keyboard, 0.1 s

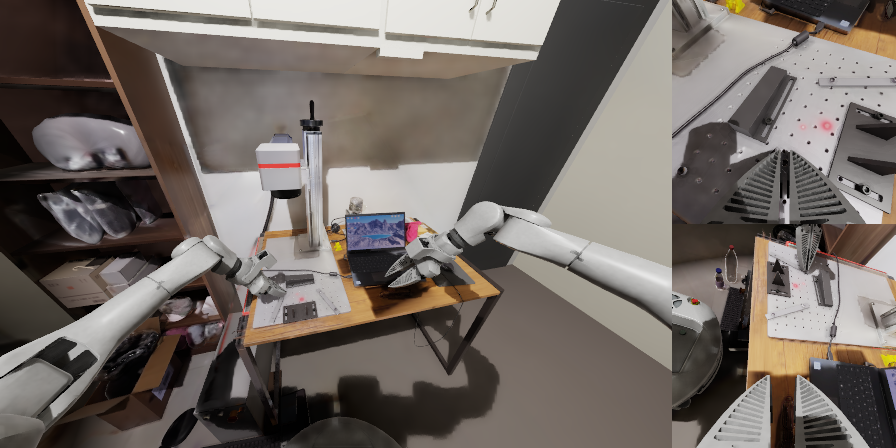R 190 495 478, -55 82 19, -16 -33 93, 27. L -213 614 527, 41 85 33, 61 1 -80, 7. Base. Camera 656, 0 50 87, 100 0 0

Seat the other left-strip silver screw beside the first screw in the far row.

L> a1 r2 s1 x4
